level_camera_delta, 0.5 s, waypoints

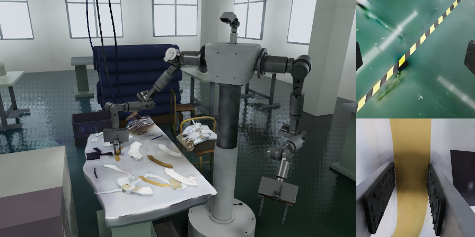R -421 865 1677, 0 100 0, -100 0 -7, 27. L 427 851 1000, -36 70 -61, -86 -1 50, 94. Base. Head -50 50. Camera 877, 0 34 94, 100 0 0

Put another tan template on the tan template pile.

R504485501500499500473 L500501500500500500500 E501500
